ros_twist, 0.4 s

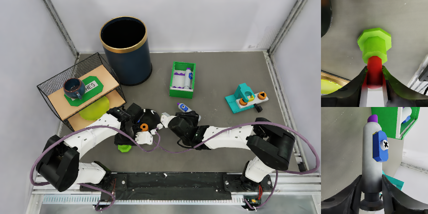R 283 -79 90, 85 5 -52, 52 -16 84, 32. L 168 232 64, 1 0 -100, -100 6 -1, 22. Camera -157 31 965, 48 3 -87, 1 -100 -3

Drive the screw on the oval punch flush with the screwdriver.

right_twist: {linear: {x: 0.001, y: 0.001, z: 0.001}, angular: {x: 0.00, y: 0.00, z: 0.00}}
right_gripper: {position: 0.000}
left_twist: {linear: {x: -0.001, y: 0.001, z: 0.054}, angular: {x: 0.00, y: 0.00, z: 0.00}}
left_gripper: {position: 0.000}
